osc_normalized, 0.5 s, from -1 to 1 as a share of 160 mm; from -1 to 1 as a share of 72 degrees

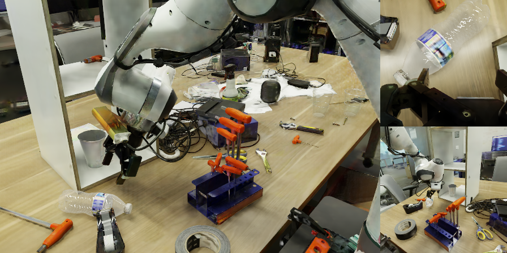R 655 156 100, 22 42 -88, 97 -18 16, 83. Camera -33 558 634, 62 -65 -45, -72 -69 0

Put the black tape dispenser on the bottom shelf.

[-0.353, 0.283, 0.027, -0.303, -0.020, 0.331, -1.00]
